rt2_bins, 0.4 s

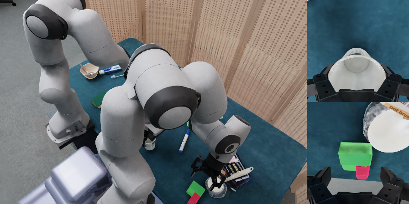R 245 -421 73, -53 -5 -84, 16 -99 -4, 76. L 208 -119 72, 1 -5 -100, -100 -5 -1, 66. Camera -122 -538 1010, 41 48 -77, 76 -65 0

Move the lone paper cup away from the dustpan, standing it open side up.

0 128 128 125 127 129 128 28 128 128 121 133 129 127 56
